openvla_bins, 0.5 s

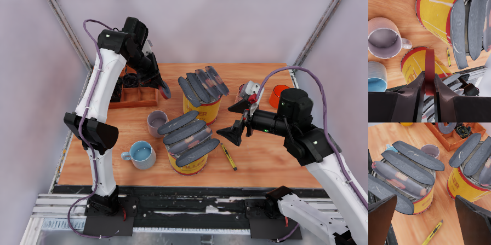R 129 -10 637, -85 -23 48, 45 -79 41, 85. L -84 -137 757, 44 20 88, 87 -34 -36, 12. Camera 854, -2 -51 -86

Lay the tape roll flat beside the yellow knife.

126 131 126 127 128 125 255 166 152 94 128 173 144 0
